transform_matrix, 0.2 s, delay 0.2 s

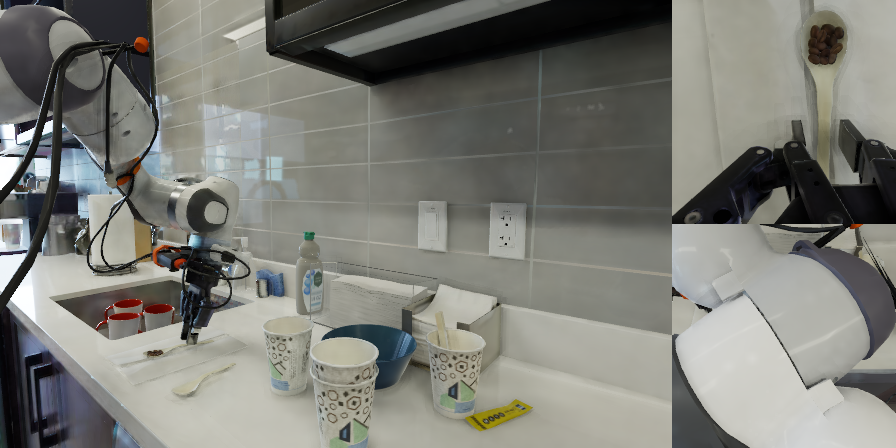R 502 362 30, -27 3 -96, 14 99 -1, 27. Camera 101 -420 350, 75 66 -9, 66 -75 -1
matrix: -0.954 0.140 -0.267 0.502 0.137 0.990 0.030 0.362 0.268 -0.008 -0.963 0.030; gripper: 0.027

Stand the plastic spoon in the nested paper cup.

matrix: -0.955 0.141 -0.259 0.509 0.138 0.990 0.032 0.365 0.261 -0.005 -0.965 0.018; gripper: 0.028
